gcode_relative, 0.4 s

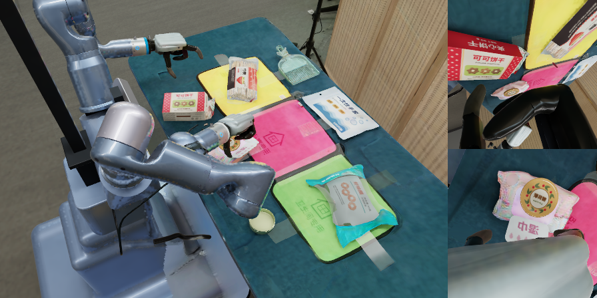R 331 -26 98, 3 8 -100, 81 59 7, 92, tips -13 73 137, -18 152 143, -28 81 97, -43 83 85, -58 80 72. L 317 335 144, 32 -58 -75, 94 9 33, 103, tips 14 64 142, 19 156 142, 37 80 103, 46 81 82, 59 86 68. Camera -12 -623 934, 28 56 -78, 89 -45 0

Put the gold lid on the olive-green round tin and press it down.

T1 G91 G1 X3.3 Y34.2 Z-16.1 A-2.9 B1.2 C3.0 S90.0
